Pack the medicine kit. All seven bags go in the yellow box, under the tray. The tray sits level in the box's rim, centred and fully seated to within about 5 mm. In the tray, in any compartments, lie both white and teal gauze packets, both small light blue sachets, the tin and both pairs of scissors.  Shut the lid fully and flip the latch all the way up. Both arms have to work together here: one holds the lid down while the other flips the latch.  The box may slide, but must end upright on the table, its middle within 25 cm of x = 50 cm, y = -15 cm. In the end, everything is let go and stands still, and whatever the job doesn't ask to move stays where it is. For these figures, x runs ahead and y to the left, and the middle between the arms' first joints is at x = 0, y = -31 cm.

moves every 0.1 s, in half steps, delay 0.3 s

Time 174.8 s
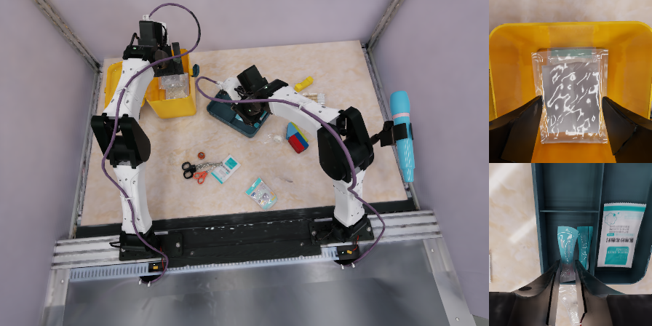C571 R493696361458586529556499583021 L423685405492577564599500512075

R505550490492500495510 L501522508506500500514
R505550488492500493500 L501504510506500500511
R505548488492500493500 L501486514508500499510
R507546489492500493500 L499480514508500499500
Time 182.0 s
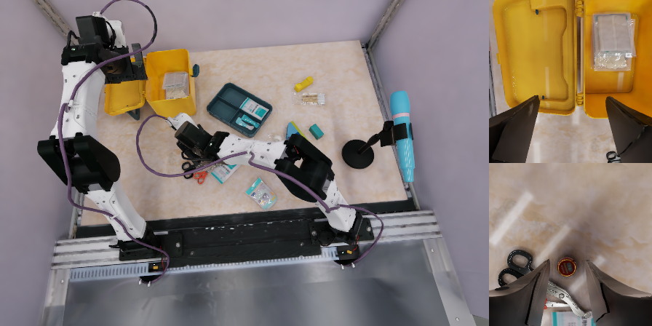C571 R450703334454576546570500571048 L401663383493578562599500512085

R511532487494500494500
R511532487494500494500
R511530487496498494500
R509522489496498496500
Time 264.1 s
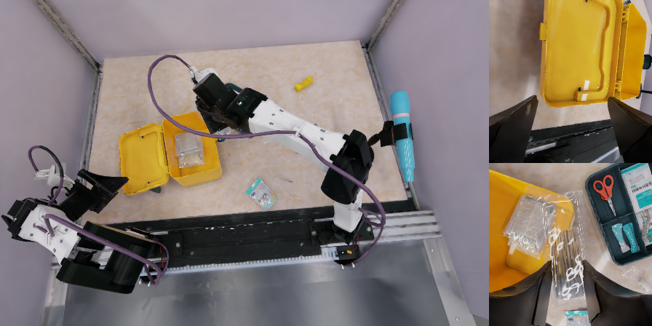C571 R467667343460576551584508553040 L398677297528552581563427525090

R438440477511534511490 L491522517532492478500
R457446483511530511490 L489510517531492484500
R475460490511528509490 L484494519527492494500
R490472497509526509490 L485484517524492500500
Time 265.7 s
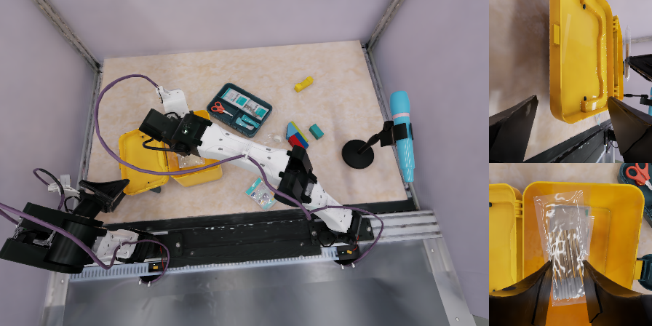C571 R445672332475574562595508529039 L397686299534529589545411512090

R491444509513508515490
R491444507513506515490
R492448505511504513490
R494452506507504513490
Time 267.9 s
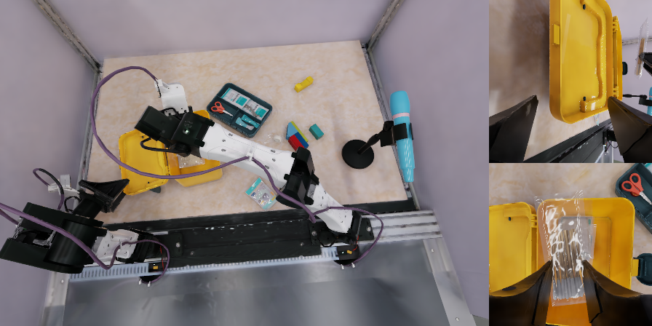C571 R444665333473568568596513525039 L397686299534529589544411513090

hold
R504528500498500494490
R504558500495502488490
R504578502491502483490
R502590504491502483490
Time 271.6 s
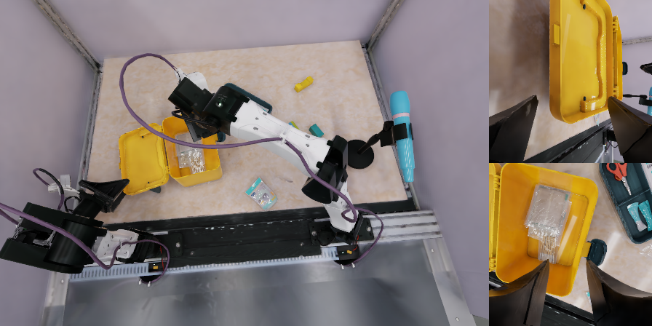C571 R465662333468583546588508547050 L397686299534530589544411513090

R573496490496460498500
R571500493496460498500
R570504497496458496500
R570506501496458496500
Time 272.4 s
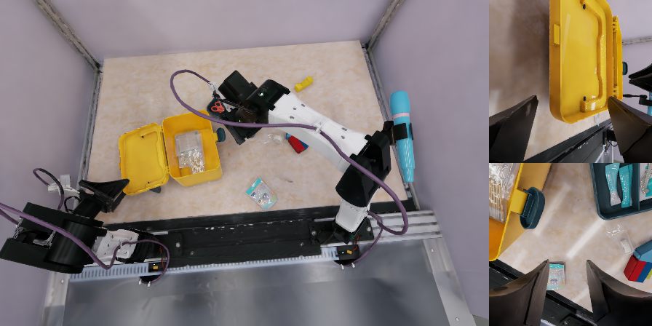C571 R492672333471592525574505567050 L397686299534530589544411513090

R565524521497456490500
R563530521495458488500
R561548519491458483500
R559564515487458481500
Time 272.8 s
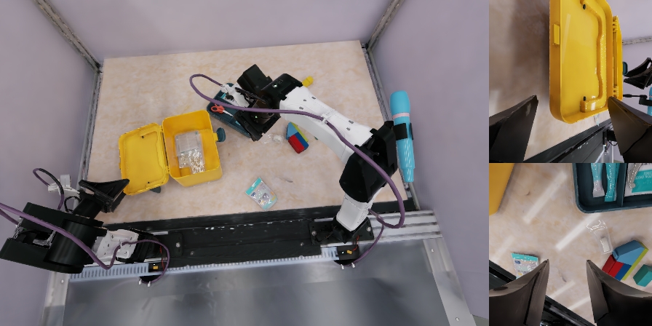C571 R503677339472594519564504576050 L397686299534530589544411513090

R553568510487458481500
R538548501489466487500
R524540496493470491500
R513536491494474494500
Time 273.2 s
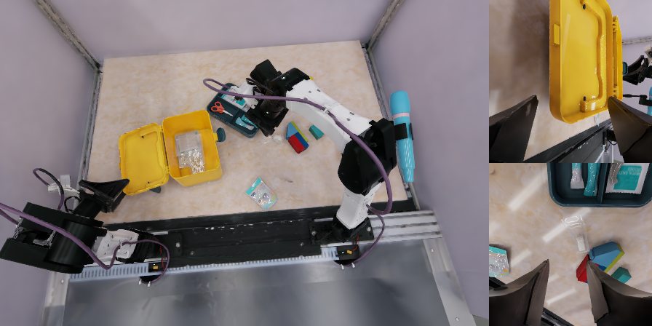C571 R513684345477596514553500585050 L397686299534530589544411513090

R507538490494476494500
R504538494494480494500
R502532498496482496500
R504526498498486496500
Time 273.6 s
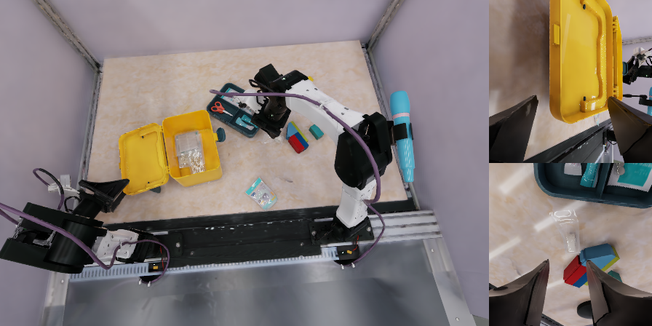C571 R517691346481598509544500590050 L397686299534530589544411513090

R504522496498486496500
R504520496498488496500
R504522496496488496500
R506520496496488496500
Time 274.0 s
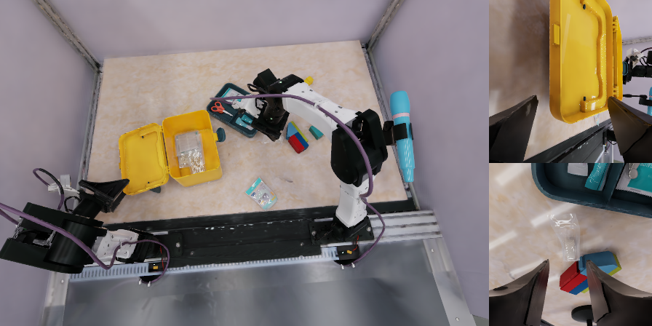C571 R518696346483598507539500592050 L397686299534530589544411513090

R504516494496490496500
R504508494498492498500
R505504492498492498500
R505502492498492498500
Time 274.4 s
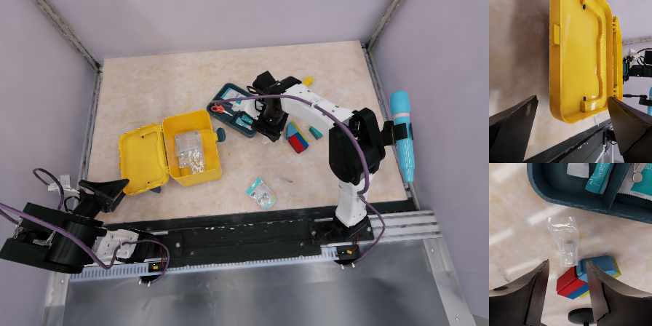C571 R518698347484599506537500593050 L397686299534530589544411513090

R505500492498492498500
R503500492498494498500
R503500492498494500500
R503500492
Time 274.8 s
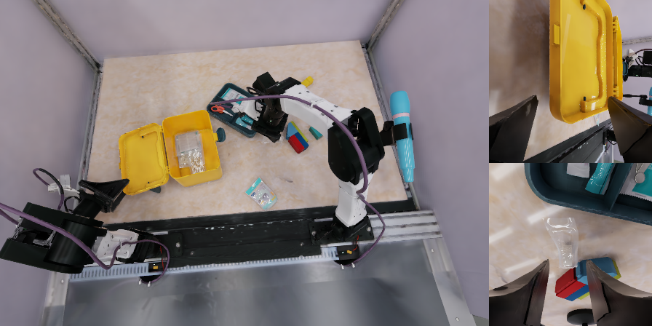C571 R518699347485599506536500593050 L397686299534530589544411513090

R500498494
R498496496
R498494498
R498494498
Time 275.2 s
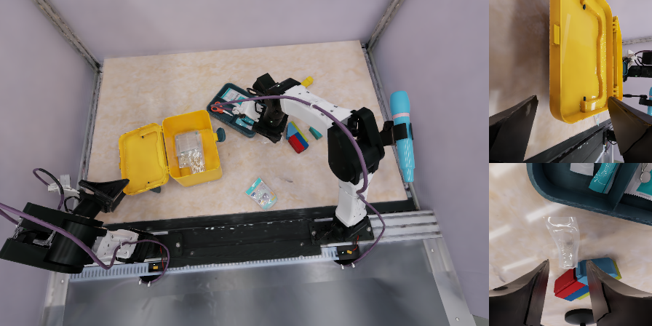C571 R519700346485599505534500594050 L397686299534530589544411513090

R498494498
R498494498
R498494498
R498494500
R498494500
R498494502
R498494502
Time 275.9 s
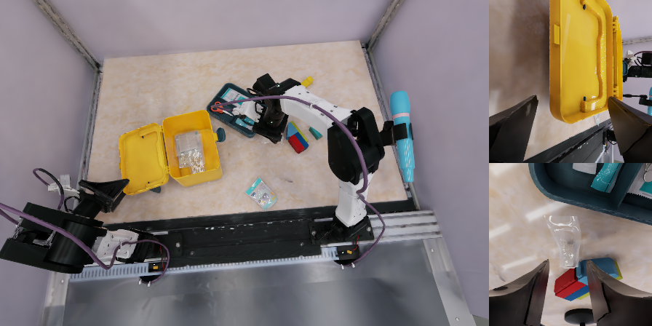C571 R519700346485599505533500594050 L397686299534530589544411513090

R498494504
R498494504
R498496504
R498496504
R498496504
R498496502
R498510504
R498524504
R498532502
R500540502
R502544498
R502544498
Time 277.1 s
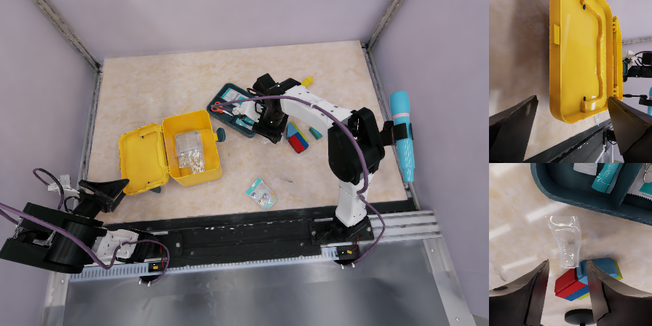C571 R519700346485599505533500594050 L397686299534530589544411513090

R502542498
R502546496
R502548496
R502550496494500496500
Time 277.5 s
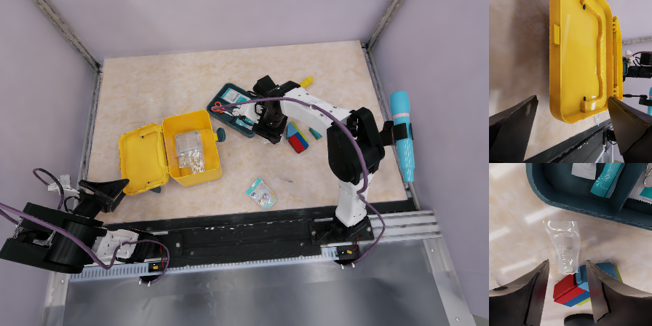C571 R518702347484598506533499594050 L397686299534530589544411513090

R504546494494500496500
R504544494494500496500
R505542492494500496500
R507542492492500495500
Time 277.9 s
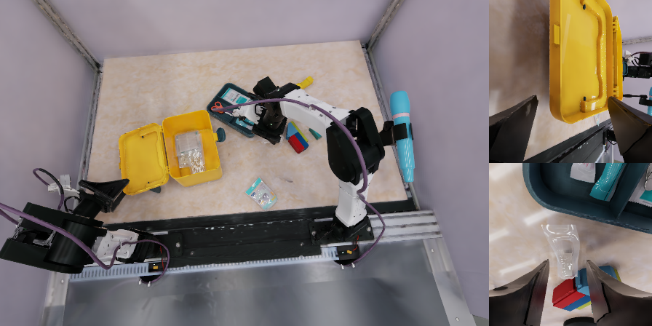C571 R518703347483598507533498594050 L397686299534530589544411513090

R507542490492500495500
R507540490492500495500
R507538490492500495500
R504524494
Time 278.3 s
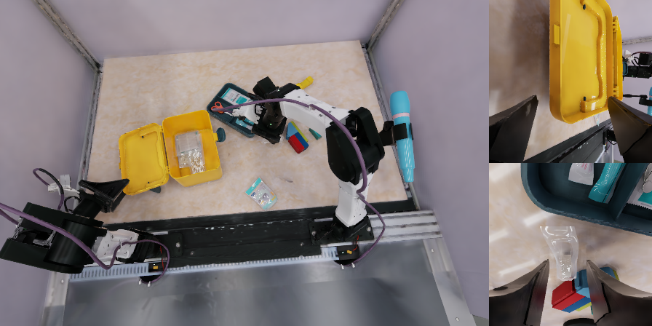C571 R518704347483598508533498594050 L397686299534530589544411513090

R502508500
R500506500
R500506500
R500506500500500500460
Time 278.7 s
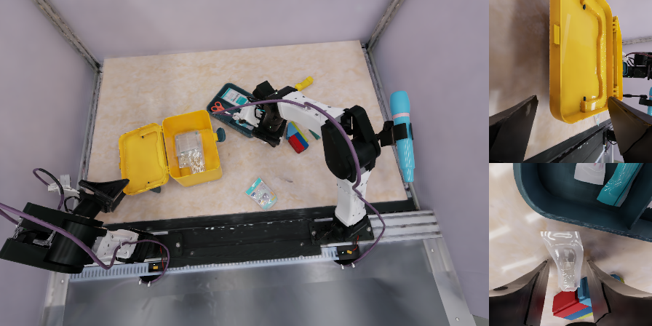C571 R519708346485599505533500594049 L397686299534530589544411513090

R500506500500500500460
R500506498498500500463
R502506494496500500481
R502506494496500500481
R502506494496500500481
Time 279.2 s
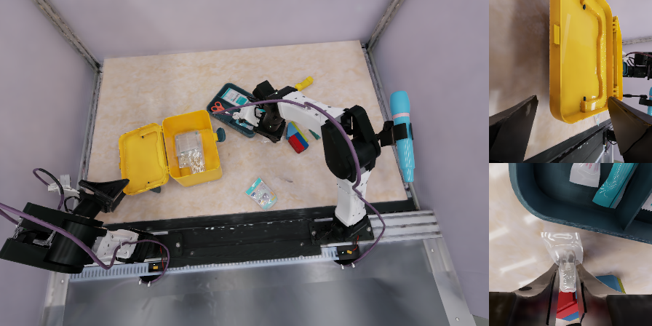C571 R518708347485599506533499594021 L397686299534530589544411513090

R502506494
R502506494
R502506494
R502506494
R502506494
R502506494
R502506494
R502506494
R502476494
R502444494
R501404492496508502490
R496368498500516506490
R476358478503528510490
R460356451503538514490
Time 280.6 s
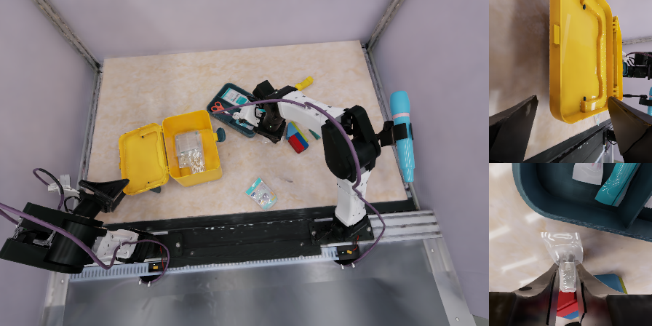C571 R519706346485599504533501594021 L397686299534530589544411513090

R447376430503542516490
R434398421503540516490
R433420427505538516490
R435432433505540514490
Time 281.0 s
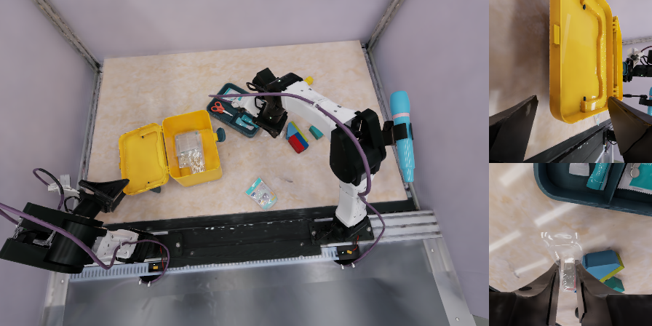C571 R516693344483598505544503590021 L397686299534530589544411513090

R439438437505542514490
R438438447507540515490
R433438455509542515490
R427436462513544515490
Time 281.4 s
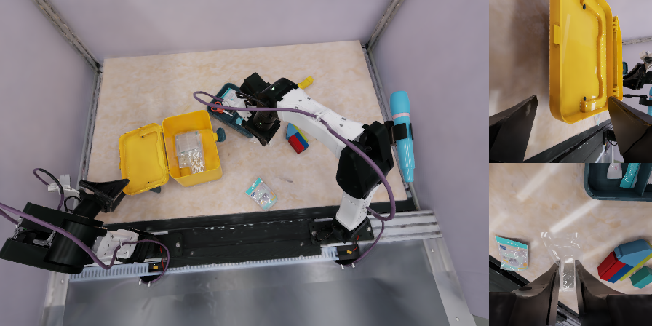C571 R506684333478597507557507582021 L397686299534530589544411513090

R424436472515542515490
R413428485519544518490
R406426495519544519490
R410434501517544517490
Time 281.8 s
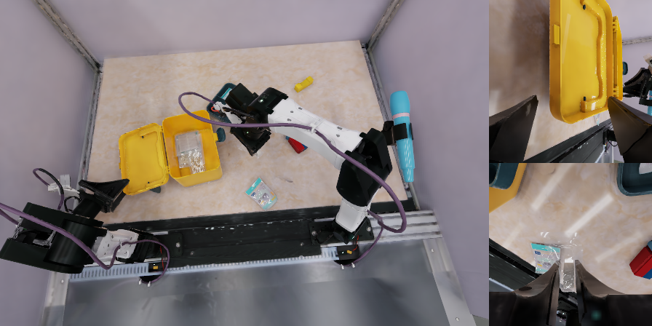C571 R497681323477597509569510572021 L397686299534530589544411513090

R412450499515542515490
R414460497513544511490
R418458498513542509490
R416452499513542511490
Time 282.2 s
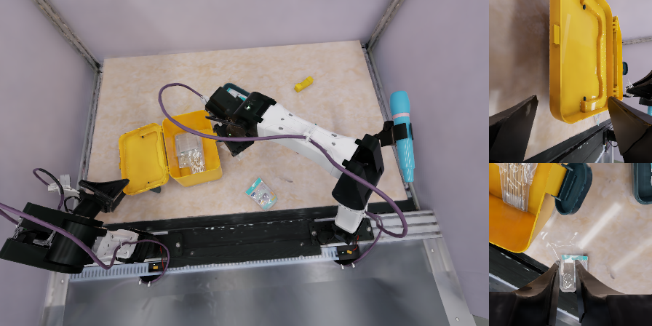C571 R483674321471594518579512561021 L397686299534530589544411513090

R426452502513540509490
R438456501513538507490
R452460500514532505490
R464468499512530505490
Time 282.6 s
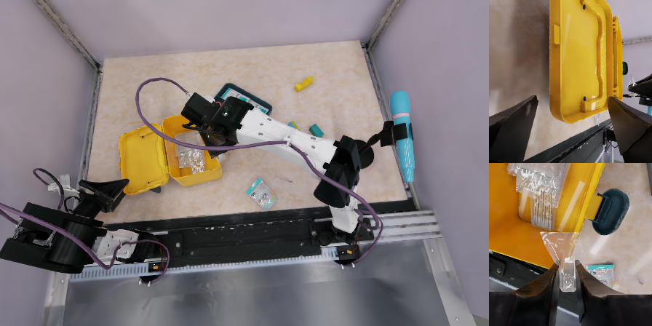C571 R469671319471592525587515548021 L397686299534530589544411512090

R472470500512526505490
R476472504512524505490
R478472504514520505490
R480472502514518503490
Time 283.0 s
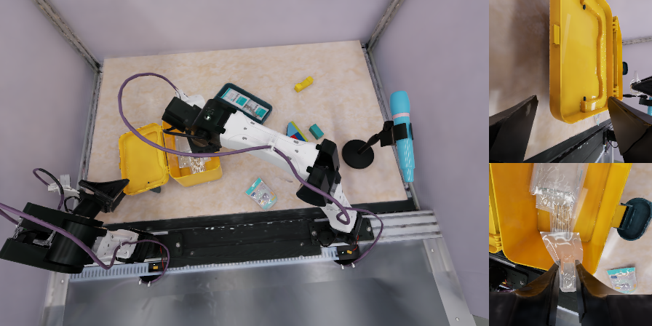C571 R460669319472591531592516537021 L397686299534530589544411512090

R482472501514516503490
R482470501512516505490
R484472501512516505490
R490472503512514503490
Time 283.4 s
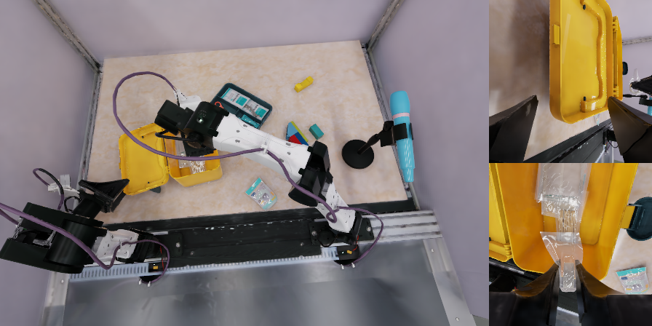C571 R456670319474590534594516530021 L397686299534530589544411512090

R494472504512510503490
R498472502512508503490
R502472502512506503490
R500470502512504503490
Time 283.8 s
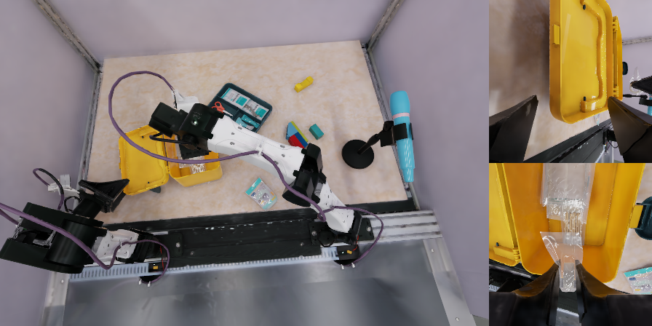C571 R454669318475590536595517526021 L397686299534530589544411512090

R500470502512504503490
R500472502510504503490
R500472502508502505490
R502476504506502504490
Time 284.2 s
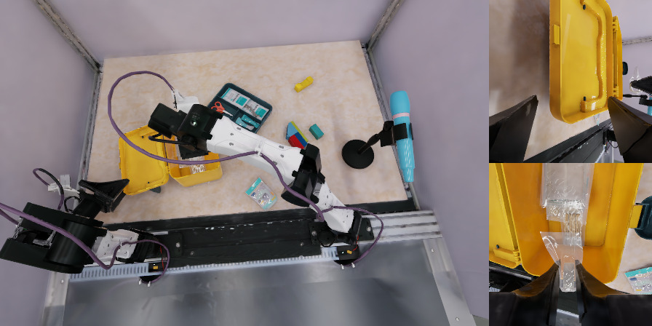C571 R454670319476590537596516525021 L397686299534530589544411512090

R504482504
R502484502
R502484500
R500484500
